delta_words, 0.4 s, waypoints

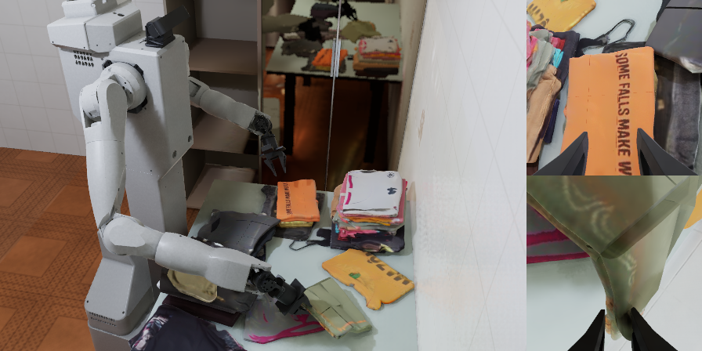R 140 1276 1131, 67 73 11, 63 -64 44, 19. L 68 1210 1794, 32 67 -67, -91 40 -4, 38. Camera 1389, 0 56 83, 100 0 0

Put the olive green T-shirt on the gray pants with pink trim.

R left 17 down 23 near 15 ccw 1 tipleft 1 close 19 L right 27 down 8 near 60 tipnear 1 ccw 7 open 1
